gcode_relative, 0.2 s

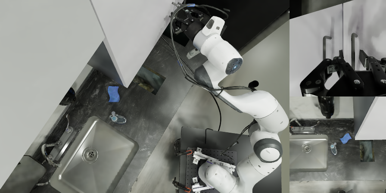R 343 -742 602, 53 -77 -36, 82 57 0, 42. Camera 447 -248 1410, 1 -16 -99, -100 -7 0

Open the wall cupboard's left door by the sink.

G91 G1 X0.4 Y-0.9 Z-0.2 A0.0 B0.0 C0.0 S1.7
